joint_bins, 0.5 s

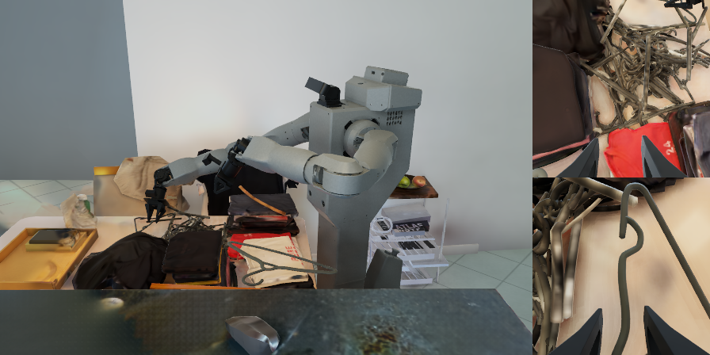R joints -51 -46 55 55 -29 -13 59, 766 -340 68, 36 64 -68, 87 -49 0, 32. L joints 94 49 -92 -116 139 38 -46, 559 14 317, 38 -43 -82, -52 -83 19, 32. Torso joints -343. Base. Head -6 64. Camera 980 1618 963, -34 -88 -34, -93 36 0

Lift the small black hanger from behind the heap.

127 135 129 122 129 131 124 0 132 128 125 128 128 127 129 93 128 128 128 128 128 128
